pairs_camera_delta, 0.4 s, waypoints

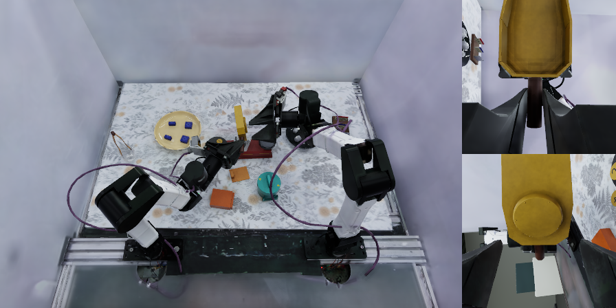R 78 -86 903, -98 -2 18, 15 45 88, 92. L 28 -34 884, 55 -78 29, -15 -44 -89, 16. Camera 968, -2 -50 -87

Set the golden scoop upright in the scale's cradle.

R: position x=+3 y=+2 z=-7 rotation rx=+0.3 ry=-0.2 rz=-0.2 grip=+1 | L: grip=-16
